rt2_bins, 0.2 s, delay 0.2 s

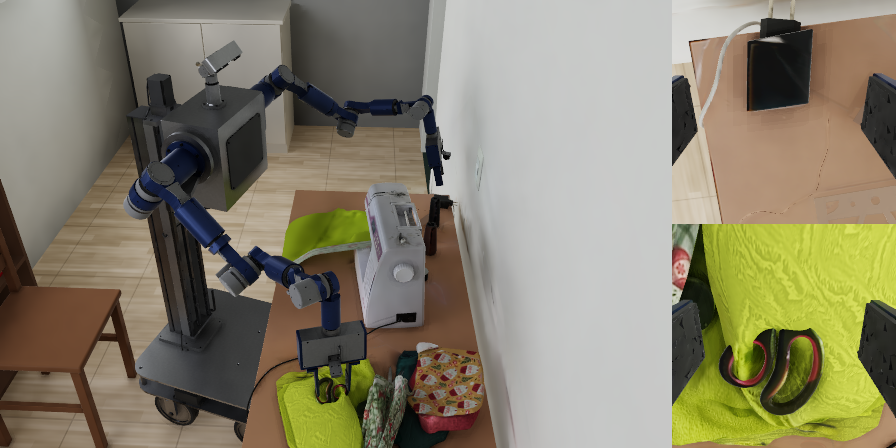R 554 -522 144, 4 -5 -100, -85 -53 0, 66. L 578 578 124, 24 4 -97, 18 -98 0, 73. Camera 907 -1476 1309, -28 78 -56, 94 34 0

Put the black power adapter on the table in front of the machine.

0 128 128 128 128 128 128 57 130 129 117 128 128 128 36
